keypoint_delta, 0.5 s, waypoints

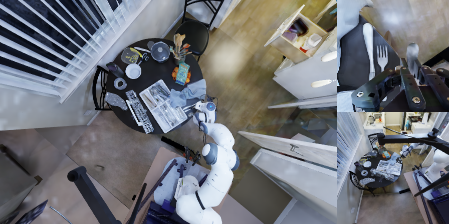R 328 1370 94, 1 100 -1, 42 -1 -91, 16. Camera 1441, 0 100 5, 100 0 0

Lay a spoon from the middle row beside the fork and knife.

R490554510505500486493501516
